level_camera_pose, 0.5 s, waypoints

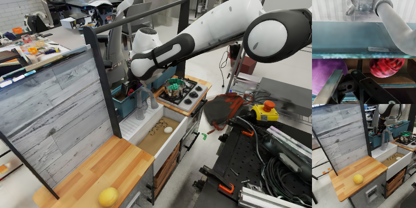R -136 541 726, -31 94 12, -51 -6 -86, 72. Camera 686, 0 65 76, 100 0 0
R466635431469594512449494414072

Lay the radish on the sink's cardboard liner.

R466635431469594512449494414029
